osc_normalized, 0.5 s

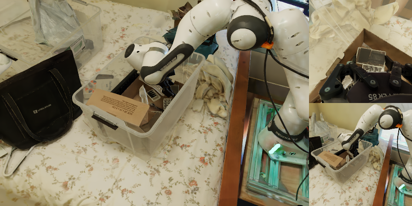R 518 -108 108, -50 -32 -81, -47 88 -5, 74. Camera 282 707 994, 25 -60 -76, -93 -38 -1

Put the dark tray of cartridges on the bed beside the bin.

[0.091, 0.265, 0.469, 0.071, -0.010, 0.162, 0.22]
